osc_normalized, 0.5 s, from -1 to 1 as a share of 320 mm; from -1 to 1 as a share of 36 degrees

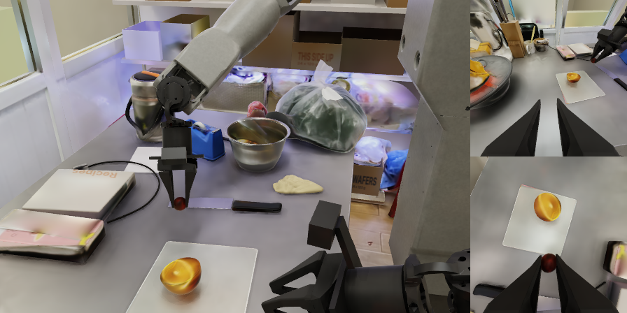R 542 131 119, -12 48 -87, 97 23 -1, 23. L 336 432 216, 89 -22 -41, -25 -97 0, 27. Camera 329 766 580, 14 -87 -48, -99 -16 -1

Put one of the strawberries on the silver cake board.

[0.004, 0.053, -0.219, 0.008, 0.005, 0.067, 0.52, 0.000, 0.000, 0.000, 0.000, 0.000, 0.000, 0.38]
